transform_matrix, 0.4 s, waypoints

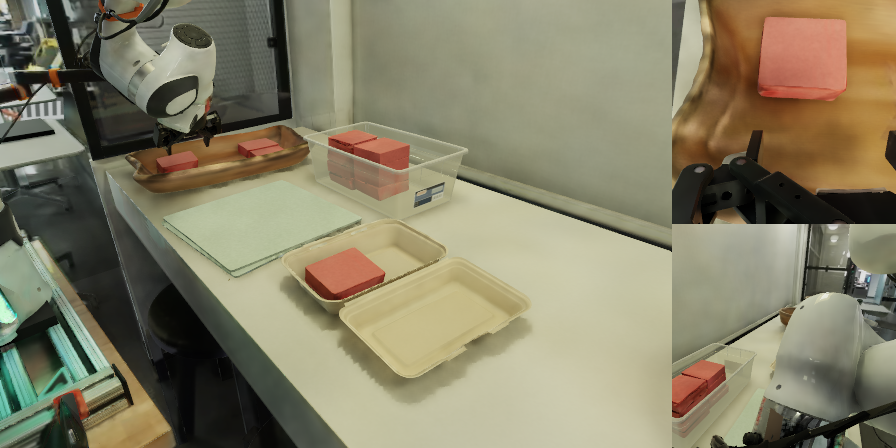R 453 355 96, 11 63 -77, 99 -14 3, 88. Camera 25 -689 409, 58 68 -45, 75 -66 -5
matrix: 0.090 0.990 0.111 0.453 0.761 -0.140 0.634 0.355 0.643 0.027 -0.766 0.096; gripper: 0.088

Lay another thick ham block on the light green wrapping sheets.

matrix: 0.137 0.984 0.117 0.465 0.746 -0.180 0.641 0.454 0.652 -0.001 -0.758 0.070
